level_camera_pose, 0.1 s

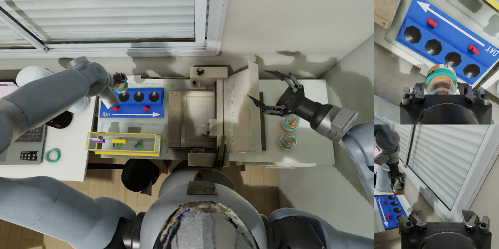R 173 572 247, -70 34 63, 55 -30 78, 79. L -325 818 363, -8 93 36, -86 12 -50, 64. Camera 1002, -4 97 22, 100 5 0
R543643312430534563555470578079 L419705341492593536414512450064

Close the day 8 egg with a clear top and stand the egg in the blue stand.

R549646309431535564557471577080 L416706341490593535413509451022
